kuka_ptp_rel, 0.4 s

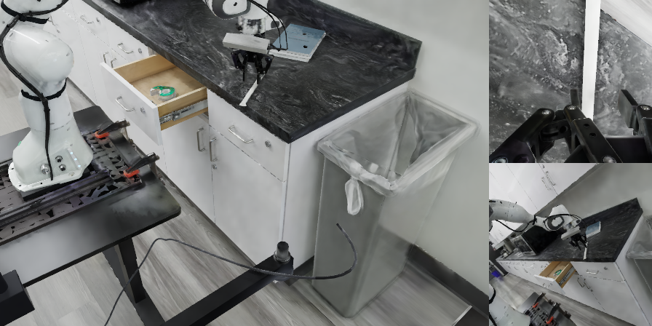R joints 20 33 -23 -110 17 137 -50, 621 -24 37, -1 0 -100, -58 81 1, 44. Camera -127 -1060 762, 43 63 -65, 82 -57 0

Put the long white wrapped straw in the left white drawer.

PTP_REL {A1 -0.18, A2 1.05, A3 0.23, A4 0.15, A5 0.64, A6 0.82, A7 -0.44}
GRIP(44.2)
